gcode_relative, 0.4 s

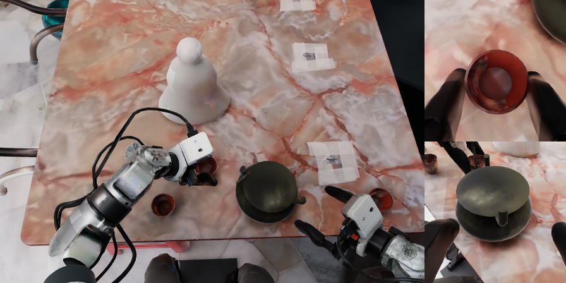R 213 -209 446, 65 62 -43, 69 -72 0, 75. L 327 -6 361, 20 -59 -78, -94 -35 3, 50. Camera 76 -11 1059, 41 -1 -91, -3 -100 0

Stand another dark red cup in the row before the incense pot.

T1 G91 G1 X0.0 Y0.0 Z0.0 A0.0 B0.0 C0.0 S75.4
T2 G91 G1 X-0.7 Y1.3 Z15.7 A-0.1 B-0.1 C0.0 S32.0
